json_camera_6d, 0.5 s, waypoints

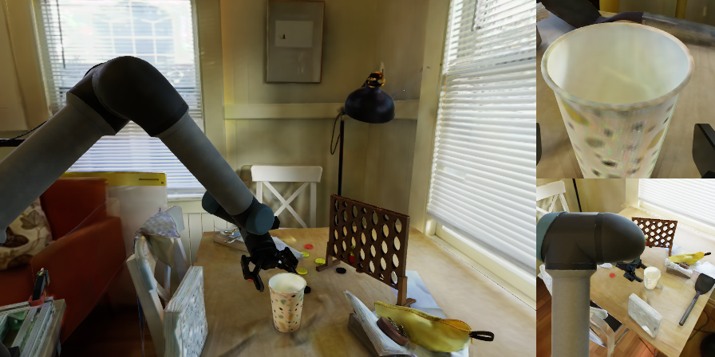R 26 259 768, 36 57 -73, -92 8 -39, 84. Camera 501, 0 -98 -21
{"arm": {"position": [0.026, 0.259, 0.768], "rotation": [0.163, -0.814, -0.558, -0.917, 0.084, -0.391], "gripper": 0.084}}

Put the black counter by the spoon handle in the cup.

{"arm": {"position": [0.052, 0.232, 0.833], "rotation": [0.092, -0.413, -0.906, -0.992, 0.042, -0.119], "gripper": 0.045}}
